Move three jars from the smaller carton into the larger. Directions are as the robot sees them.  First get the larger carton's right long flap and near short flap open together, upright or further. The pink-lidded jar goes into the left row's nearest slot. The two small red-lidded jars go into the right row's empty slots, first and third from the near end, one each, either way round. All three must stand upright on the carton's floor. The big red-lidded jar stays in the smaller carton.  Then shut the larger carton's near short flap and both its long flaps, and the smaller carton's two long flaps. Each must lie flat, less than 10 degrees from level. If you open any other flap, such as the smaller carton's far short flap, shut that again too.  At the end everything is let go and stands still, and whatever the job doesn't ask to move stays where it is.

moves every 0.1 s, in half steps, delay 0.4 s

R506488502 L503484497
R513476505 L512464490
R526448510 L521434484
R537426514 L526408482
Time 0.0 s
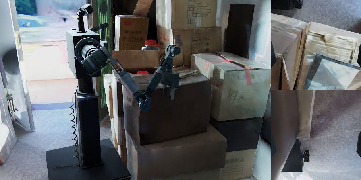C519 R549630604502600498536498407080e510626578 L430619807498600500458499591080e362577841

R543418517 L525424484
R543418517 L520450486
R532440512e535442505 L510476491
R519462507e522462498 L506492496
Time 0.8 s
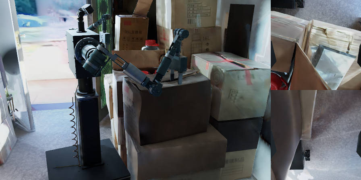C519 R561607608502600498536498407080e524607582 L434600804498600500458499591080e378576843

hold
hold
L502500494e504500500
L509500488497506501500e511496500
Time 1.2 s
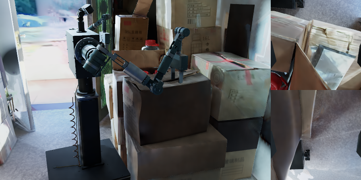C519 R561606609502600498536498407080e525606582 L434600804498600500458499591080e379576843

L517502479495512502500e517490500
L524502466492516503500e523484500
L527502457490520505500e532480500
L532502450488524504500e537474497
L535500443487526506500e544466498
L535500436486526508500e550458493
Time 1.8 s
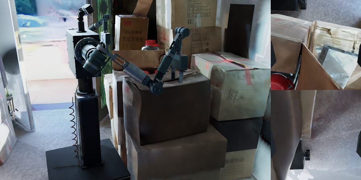C519 R561606609502600498536497407080e525606582 L437600799496600496465502594080e383574842

L535498432486526508500e549452491
L535498432486524508500e550446487
L535498432486522508500e549440484
L534500434486518509500e548434480
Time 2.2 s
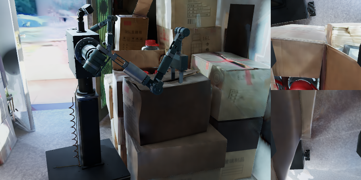C519 R561606609502600498536497407080e525606582 L445600786490599487484512598080e392567842

L536500439488514510500e546428475
L540500445489510506500e543424472
L544500453492504505500e536420469
L547500462494500504500e531418463
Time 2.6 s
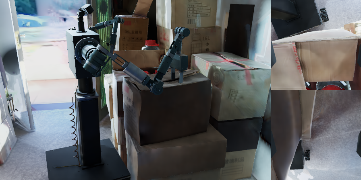C519 R561606609502600498536497407080e525606582 L452600771481595477499523597080e402554838

L552500475496496500500e523420462
L556502487496492499500e516422459
L561502498498488495500e512424457
L563498509501484492500e505430459
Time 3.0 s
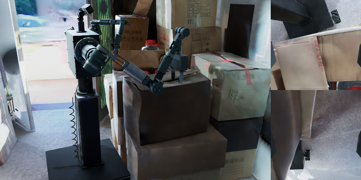C519 R561606609502600498536497407080e525606582 L462600760476592470502532595080e410538832

L563498520504482491500e503436458
L562494528504484489500e499442459
L559492536504484489500e498448461
L553488540504484489500e494454466
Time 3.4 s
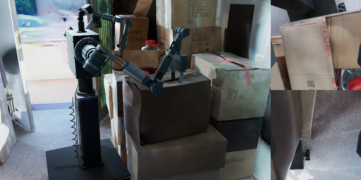C519 R561606609502600498536497407080e525606582 L473601758481592466496534594080e413524824

L545488539506486490500e494462470
L536488533506490490500e494470476
L525490525503492493500e496480483
L513494516501496496500e497488490
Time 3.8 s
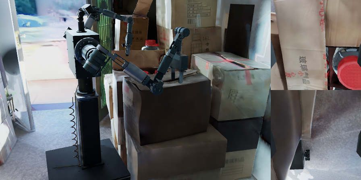C519 R561606609502600498536497407080e525606582 L488599765495594466486533593080e413511815

L504498506e500496496
hold
hold
hold
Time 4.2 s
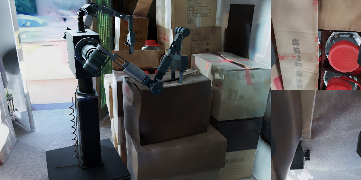C519 R561606609502600498536497407080e525606582 L494597771502595468482531593080e412506812

hold
L504512495497500497500
L507524492494500493500
L513550483483502487500
L518574475475504482500
L520594471470502478500
L521604467466502476500
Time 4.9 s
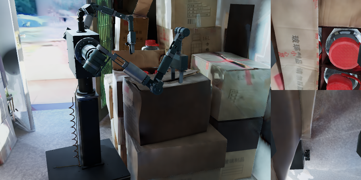C519 R561606609502600498536497407080e525606582 L495599770505594467483533593080e411509814

L517594466472502483500
L514580465483502489500
L512568462490502494500
L511560459
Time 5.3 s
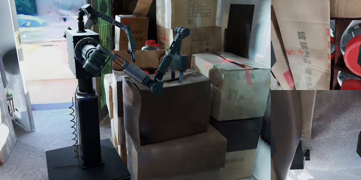C519 R561606609502600498536497407080e525606582 L501618764520583448494555584080e412523825

L511550461
L510544463
L507530471
L502518477
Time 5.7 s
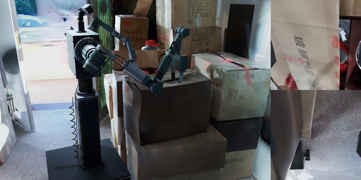C519 R561606609502600498536497407080e525606582 L504633756524576440498562578080e416538830

L500498489
L499480497
L501466498
L501458496
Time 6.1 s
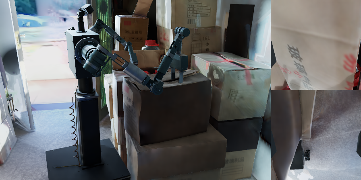C519 R561606609502600498536497407080e525606582 L506639750524576440498562578080e421540828

L502450494
L503446493
L505436482
L506428474
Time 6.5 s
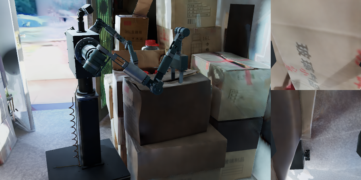C519 R561606609502600498536497407080e525606582 L506634749524577440497562578080e421537827

L508420458
L510414446
L510424440
L511436438
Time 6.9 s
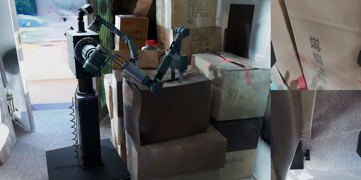C519 R561606609502600498536497407080e525606582 L507620746524576440497562578080e420529824

L511446433
L513452428
L512464423
L514474420
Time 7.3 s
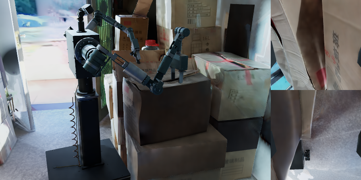C519 R561606609502600498536497407080e525606582 L509606735524576440497562578080e421520818

L511486432
L507494447
L505498459
L505500465
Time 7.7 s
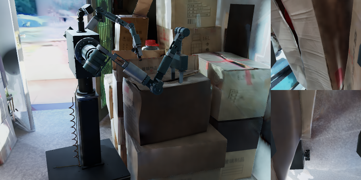C519 R561606609502600498536497407080e525606582 L512595717524576440497562578080e427513807

L504502474
L501502481
L498498506
L496494528
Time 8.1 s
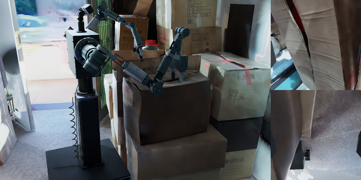C519 R561606609502600498536497407080e525606582 L514594707524576440498562578080e431511800

L490492560499498502500
L487490585
L487504583506482517500
L487522572513466533500
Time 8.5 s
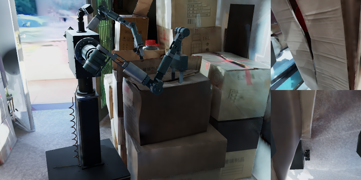C519 R561606609502600498536497407080e525606582 L514594707524576440498562578080e430511800

L491532557516462536500
L492538544517460541500
L491538541518460541500
L491538541518458541500
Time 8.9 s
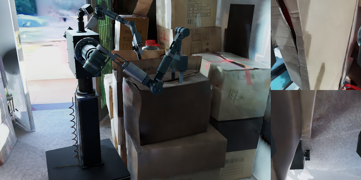C519 R561606609502600498536497407080e525606582 L510595724521582446479557579080e426508802

L489540541516458543500
L492542542517460541500
L493540540518460541500
L491540539518460543500
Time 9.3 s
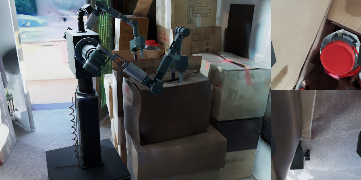C519 R561606609502600498536497407080e525606582 L508603734507592462439534571080e430502788

L491542541517460541500
L491542541517458541500
L489542539516458543500
L491544539518460543500
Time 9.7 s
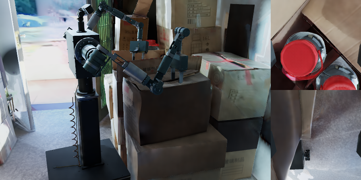C519 R561606609502600498536497407080e525606582 L505611743486595473413501549080e439506776

L492540538517462541500
L492538533514466535500
L493528523508476523500
L497520514505486515500e515540517
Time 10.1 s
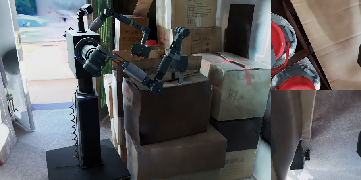C519 R561606609502600498536497407080e525606582 L503618751466591476407471522080e450516769

L498508506503494508500e508522514
L502504501
hold
hold
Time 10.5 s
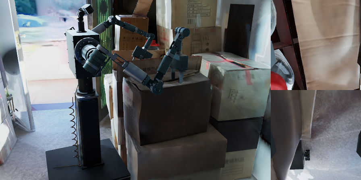C519 R561606609502600498536497407080e525606582 L502625757451583475414448496080e458531769

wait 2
L494510498
L490520494
L481536488
L473550485
L471554487
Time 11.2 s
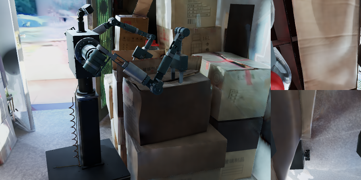C519 R561606609502600498536497407080e525606582 L501626757450583475415447496080e459533770

L472554485e500508517
L471546487497500501500e499508519
L472540489
L477526493
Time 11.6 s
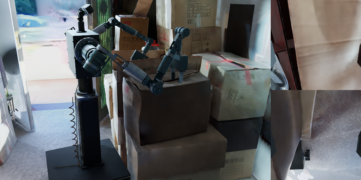C519 R561606609502600498536497407080e525606582 L496636755450583475415448496080e459533770

L481514495
L490496498
L498480499
L502470501
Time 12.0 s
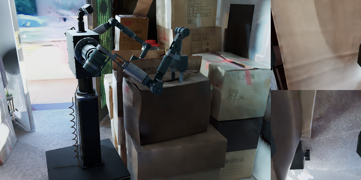C519 R561606609502600498536497407080e525606582 L490645752450582474415447496080e458533772

L500462500
L500454500
L498450499e483468511
L492440499e476460512
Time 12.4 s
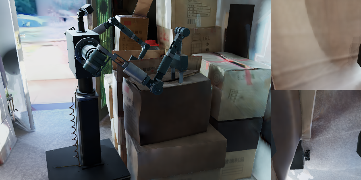C519 R561606609502600498536497407080e525606582 L489642752450582474415447496080e457531772

L486432497
L468424494
L452418492
L447422493
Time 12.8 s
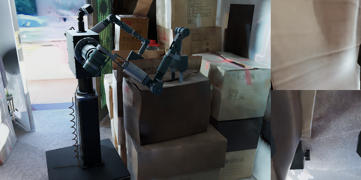C519 R561606609502600498536497407080e525606582 L488631752450583474415447496080e453523773

L447430493
L443438491
L438444489
L430454488
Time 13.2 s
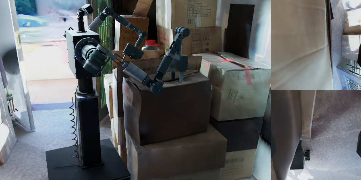C519 R561606609502600498536497407080e525606582 L479615750450582474415447496080e443510774

L426462486
L421472487
L420480486
L436490488
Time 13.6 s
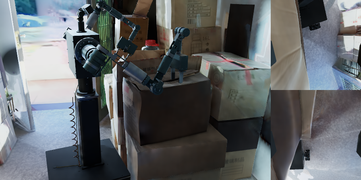C519 R561606609502600498536497407080e525606582 L465603748450582474415447496080e430497775

L452498492
L460502493
L468502494
L476502495
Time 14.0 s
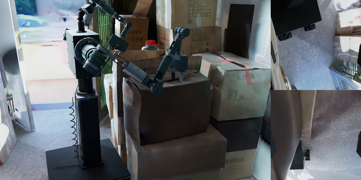C519 R561606609502600498536497407080e525606582 L449599745450582474415447497080e418489777

L484502498e488500519
L507496503e502506518
L528488504
L558480510
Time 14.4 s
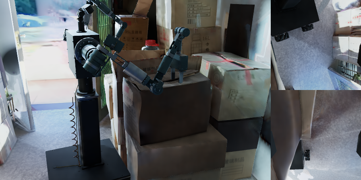C519 R561606609502600498536497407080e525606582 L442599743450582474415447497080e413487778

L581472512
L563478509
L542488508
L520494503
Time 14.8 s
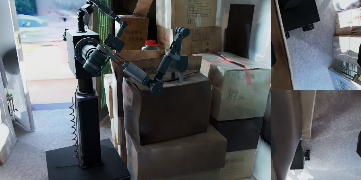C519 R561606609502600498536497407080e525606582 L448596745450582473415447496080e415488779

L504500500
hold
hold
hold
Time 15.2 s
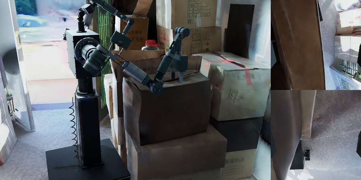C519 R561606609502600498536497407080e525606582 L458593747451583474415448496080e420491778

R500498504e502498501
R504490519501494496500e505490504
R509480538501486492500e510478506
R512472558501482492500e513466509
R510464575502478490500e517454513
R504458585502476488500e518446513
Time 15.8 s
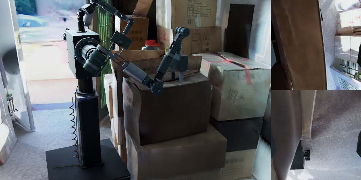C519 R561605610503600499538497407080e526604583 L458593747451583474415448496080e421491778

R496454595504474489500e519438512
R485454601504472491500e519428512
R475458600502476494500e517422511
R466460594501480496500e515414510
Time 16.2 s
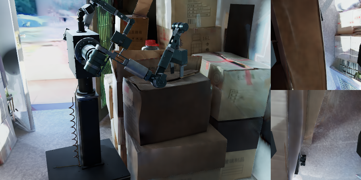C519 R563599623510600501550496414080e528597584 L458593746451583474415448496080e421491778

R458466587501482498500e512410509
R453472576499488502500e507408505
R455476562498496506500e503404503
R460480549497502507500e498404499
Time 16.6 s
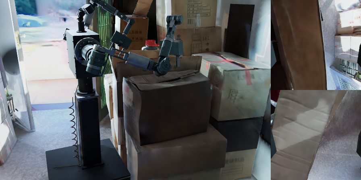C519 R558589648514599507567496426080e532579587 L458593746451583474415448496080e421491778

R467482536497508507500e493404495
R473482526497514507500e488408491
R482480519500520506500e485414490
R491478512502524507500e482418487
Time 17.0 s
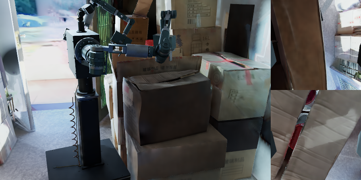C519 R547585663509599508571499429080e533559587 L458593746451583474415448496080e421491778

R499476508502526507500e479426488
R505474504503526503500e478436490
R507474503506522502500e479444488
R510476502504520501500e482456491
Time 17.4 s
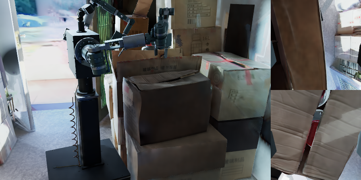C519 R542581669502600508560505420080e530541585 L458593746451583474415448496080e421491778

R511480500502516501500e486468497
R506488502502508501500e493482497
R503496499e496494499
hold
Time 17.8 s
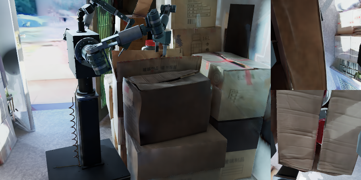C519 R543576670501599511545509411080e526530583 L458593746451583474415448496080e421491778

hold
hold
hold
R490510498503500503500
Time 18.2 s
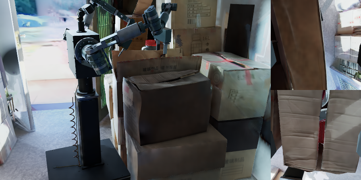C519 R544574670501599511542510410080e525527581 L458593746450583474415448496080e421491778

R479520494505500504500
R457542483510502506500
R438558478517502511500
R427572472520502514500
R420578469520502514500
R417580466520502514500
R416580468522502515500
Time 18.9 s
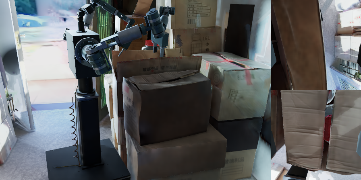C519 R535582668496598520540520410080e527532571 L458593746451583474415448496080e421491778

R422574470518502513500
R432568472517502513500
R454548480512502509500
R471530487506502507500
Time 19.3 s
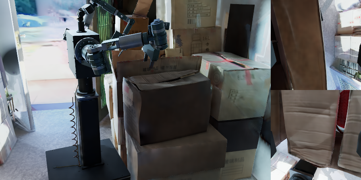C519 R519597663487593535536537414080e529542554 L458593746450583474415448496080e421491778

R487512495
R497502497
hold
hold
